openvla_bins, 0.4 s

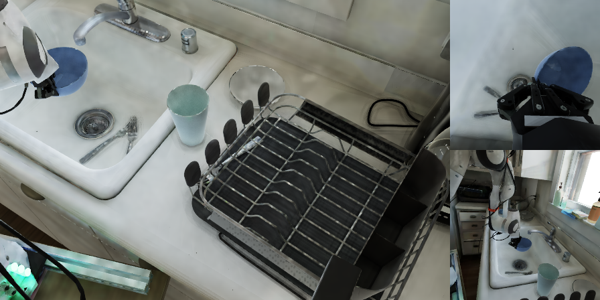R -473 -161 1104, -3 37 93, -6 -93 37, 5. Camera 756, 0 -56 -83

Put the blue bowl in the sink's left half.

128 143 152 128 128 128 0
